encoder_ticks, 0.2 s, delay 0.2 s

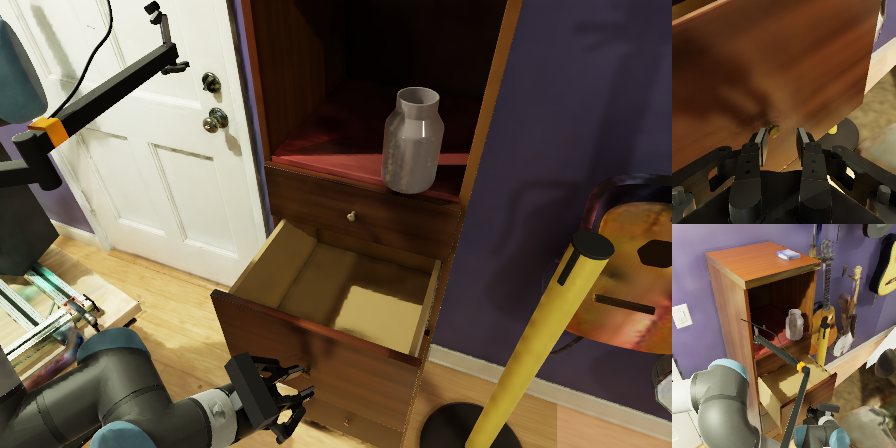R joints -226 -9 59 -132 -34 277, 765 -304 -221, 54 64 -55, 62 -74 -25, 29. Camera 863 -617 418, -8 74 -67, 99 10 -1
-523,1951,2717,551,1664,5205,29

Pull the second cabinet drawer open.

-533,1937,2736,546,1662,5194,29
